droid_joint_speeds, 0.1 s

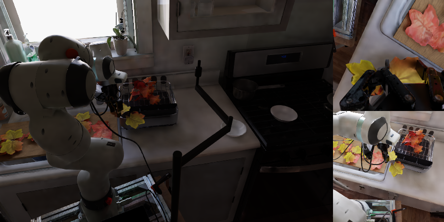R joints -29 -28 1 -153 -6 121 50, 306 -185 197, -11 -6 -99, 95 27 -12, 55. Camera -635 10 936, 71 -35 -61, -44 -90 1

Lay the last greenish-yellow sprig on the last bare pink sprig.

[0.03, 0.53, 0.34, 0.32, 0.21, 0.10, 1.11, 0.49]
